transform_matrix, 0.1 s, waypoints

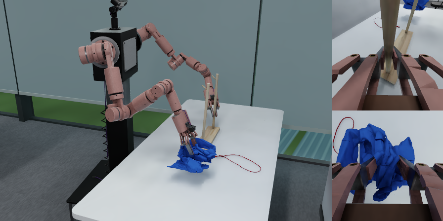R 551 -483 146, 40 -7 -91, -34 -94 -8, 42. L 602 78 122, 25 -78 -57, -95 -31 1, 14. Base. Camera 731 -1849 843, -21 92 -34, 97 22 0
right matrix: 0.848 -0.344 0.403 0.551 -0.346 -0.936 -0.069 -0.483 0.400 -0.081 -0.913 0.146; gripper: 0.042
left matrix: 0.179 -0.952 0.249 0.602 -0.540 -0.307 -0.784 0.078 0.823 0.005 -0.568 0.122; gripper: 0.014
base: 0.000 0.000 0.000

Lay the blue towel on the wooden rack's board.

right matrix: 0.845 -0.346 0.407 0.551 -0.350 -0.934 -0.067 -0.483 0.404 -0.086 -0.911 0.146; gripper: 0.000
left matrix: 0.181 -0.951 0.251 0.602 -0.538 -0.309 -0.784 0.078 0.823 0.007 -0.568 0.122; gripper: 0.000
